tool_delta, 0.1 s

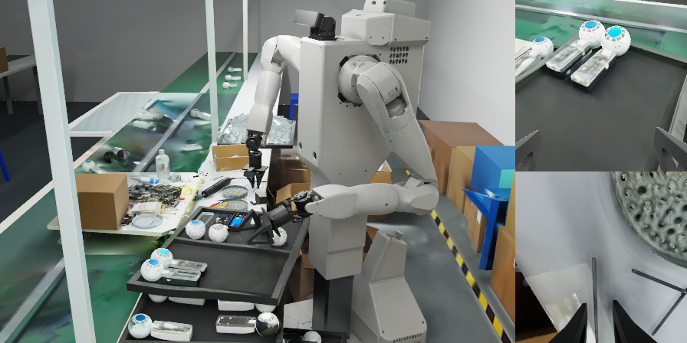R -8 895 2258, 2 100 0, -95 2 32, 21. L -36 744 1472, -88 36 -31, -32 1 95, 89. Camera 907, 0 34 94, 100 0 0

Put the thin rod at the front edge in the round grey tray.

R500497501501500500479
